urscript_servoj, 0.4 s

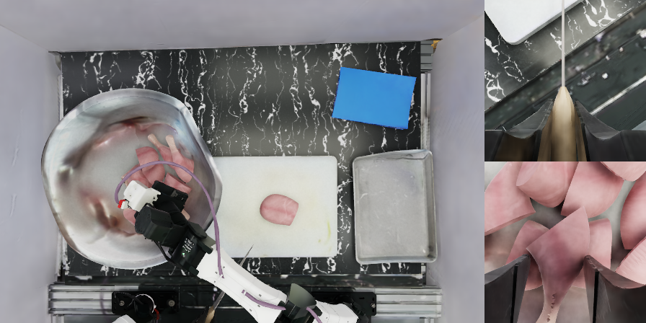R joints 58 144 130 -33 1 2, 334 229 65, 37 57 -74, 84 -55 -1, 56. L joints -111 64 42 -56 -49 -71, 26 92 106, 65 -42 -64, -55 -84 -1, 20. Camera 455 0 852, -2 1 -100, 0 -100 -1
servoj([1.0163, 2.5074, 2.2675, -0.5835, 0.0166, 0.0360]) # right
rq_move(94) # right
servoj([-1.9421, 1.1216, 0.7334, -0.9701, -0.8578, -1.2405]) # left
rq_move(197) # left

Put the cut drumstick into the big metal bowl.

servoj([1.0195, 2.5281, 2.2887, -0.5836, 0.0009, 0.0153]) # right
rq_move(210) # right
rq_move(255) # left
